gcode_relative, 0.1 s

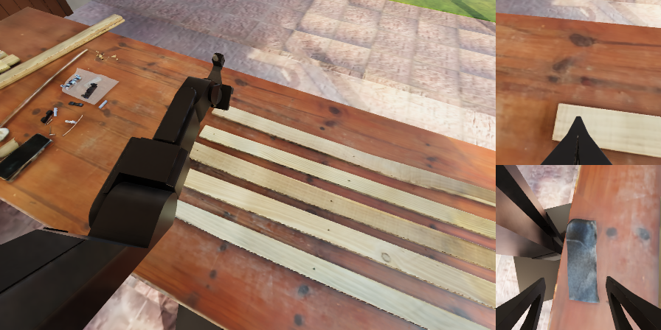R 90 -145 76, 13 55 -82, 97 -24 -1, 62. L 751 103 68, 65 -21 -73, -30 -95 0, 0. Base. Camera 220 24 562, 50 0 -87, 0 -100 0

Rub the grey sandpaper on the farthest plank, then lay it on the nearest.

T1 G91 G1 X6.8 Y3.0 Z-7.1 A-0.2 B-0.4 C-0.4 S62.3
T2 G91 G1 X-1.3 Y-0.3 Z-8.8 A-0.1 B0.4 C-0.4 S0.0
